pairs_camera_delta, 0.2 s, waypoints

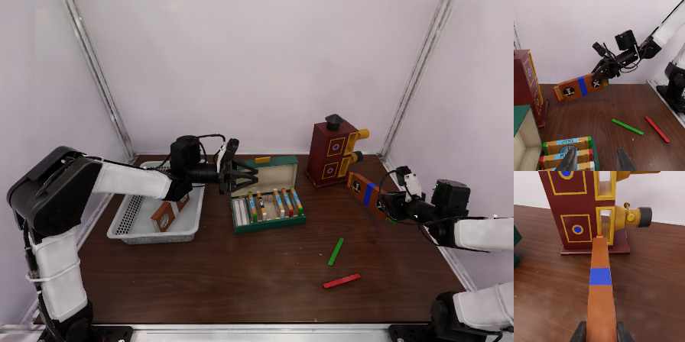R 397 78 751, -32 -26 91, 94 -18 28, 21. L -10 12 668, 100 5 4, 0 63 -78, 31. Camera 659, 0 -77 -63

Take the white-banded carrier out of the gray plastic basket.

R: position x=+3 y=-21 z=+8 rotation rx=+3.9 ry=+2.2 rz=+0.5 grip=-21 | L: position x=+0 y=+0 z=+0 rotation rx=+0.1 ry=+0.0 rz=+0.0 grip=+1
